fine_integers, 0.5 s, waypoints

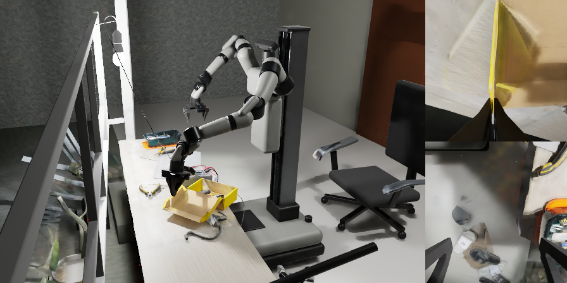R 242 -350 139, -1 2 -100, 100 -1 -1, 89. L 573 346 69, 22 23 -95, -60 80 5, 2. Camera 939 1749 816, -33 -88 -34, -93 36 0
24222,-34955,13942,-22164,-21960,-21,8886,57308,34560,6859,-8876,27064,2138,212

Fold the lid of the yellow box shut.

24214,-34937,13946,-22157,-21950,-22,8886,57161,34179,8138,-8446,25704,2678,0
